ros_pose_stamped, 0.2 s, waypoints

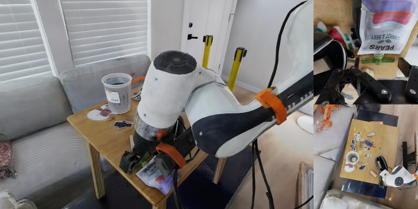R 580 316 9, 31 -4 -95, 8 100 -1, 81. Camera 335 586 436, 48 -70 -53, -82 -57 1
pose: {position: {x: 0.5800, y: 0.3159, z: 0.0092}, orientation: {x: 0.041, y: 0.987, z: -0.013, w: 0.155}}
gripper: {position: 0.0813}

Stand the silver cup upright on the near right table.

pose: {position: {x: 0.5829, y: 0.3191, z: 0.0100}, orientation: {x: 0.044, y: 0.987, z: -0.009, w: 0.153}}
gripper: {position: 0.0809}
